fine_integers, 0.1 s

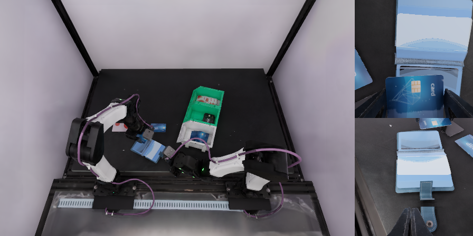R 120 66 72, 42 70 -58, 86 -51 0, 0. L 241 196 71, -12 -27 -96, -91 42 0, 53. Camera -182 -3 965, 51 3 -86, 2 -100 -2
12034,6636,7220,-21213,-12151,-11041,0,24127,19578,7099,15505,-24293,2374,5313

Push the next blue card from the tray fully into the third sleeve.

12061,6636,7210,-21233,-12134,-11067,0,22347,20454,5140,14188,-24414,2010,4916
